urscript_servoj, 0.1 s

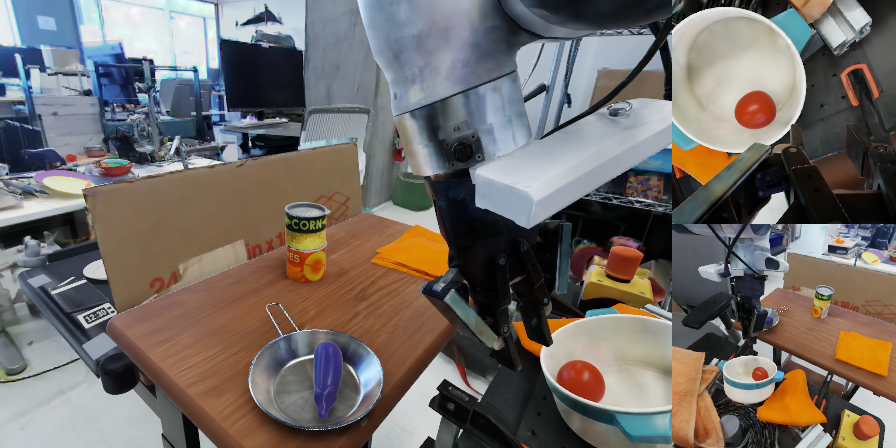R joints 7 8 13 -148 -6 132 49, 306 111 99, -37 -18 -91, 33 89 -31, 36. Camera 261 417 303, 60 -71 -36, -75 -66 5
servoj([0.1275, 0.1405, 0.2235, -2.5878, -0.1057, 2.3027, 0.8504])
rq_move(152)

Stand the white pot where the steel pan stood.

servoj([0.1279, 0.0864, 0.2387, -2.6200, -0.0491, 2.2580, 0.8305])
